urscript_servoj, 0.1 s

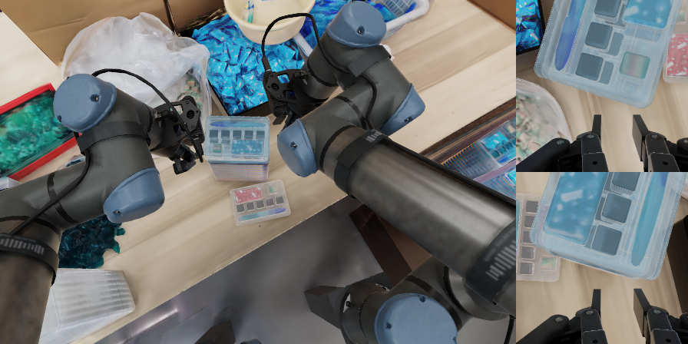R joints -74 -88 -121 -51 105 -72, 473 -162 168, 10 30 -95, 100 -4 9, 30. L joints -85 -89 -119 -55 71 97, 484 53 170, 14 -30 -94, -98 5 -16, 30. Camera 165 0 760, 34 -11 -93, -33 -95 0
servoj([-1.2945, -1.5342, -2.1090, -0.8874, 1.8387, -1.2536]) # right
rq_move(167) # right
servoj([-1.4888, -1.5512, -2.0809, -0.9563, 1.2470, 1.6974]) # left
rq_move(169) # left

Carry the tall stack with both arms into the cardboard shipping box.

servoj([-1.3251, -1.6386, -2.1068, -0.7933, 1.8703, -1.4832]) # right
servoj([-1.5085, -1.4959, -2.3040, -0.6128, 1.2813, 1.4748]) # left
rq_move(167) # left
